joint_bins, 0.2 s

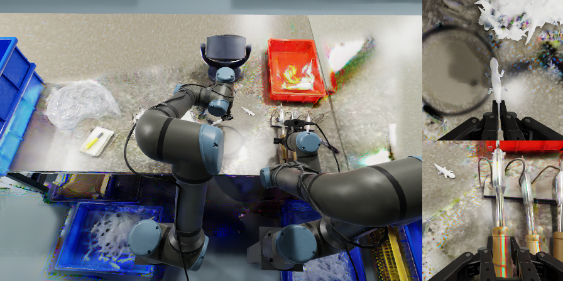R joints -75 -96 -146 0 84 13, 467 -301 804, 50 -1 -87, -1 -100 1, 29. L joints -102 -121 -94 -55 89 -132, 596 -12 789, -1 0 -100, 86 50 0, 6. Camera -80 20 1813, 47 2 -88, 4 -100 -1

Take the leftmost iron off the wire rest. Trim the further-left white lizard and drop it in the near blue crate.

128 134 130 121 128 128 0 128 130 130 124 128 128 0
